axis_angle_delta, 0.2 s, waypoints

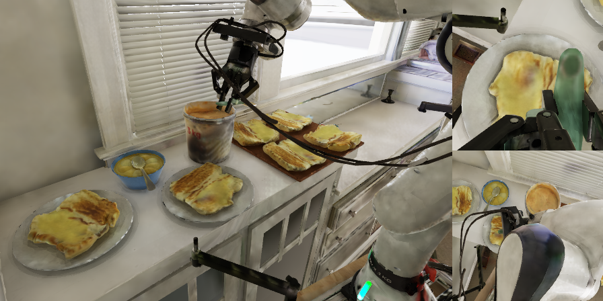R 397 279 267, -26 52 -81, 80 59 12, 21. Camera -224 604 543, 76 -41 -50, -46 -89 2

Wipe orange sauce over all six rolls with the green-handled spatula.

position: 8.0 3.9 3.8; rotation: -0.25 0.85 0.46 5.5; gripper: 0.0
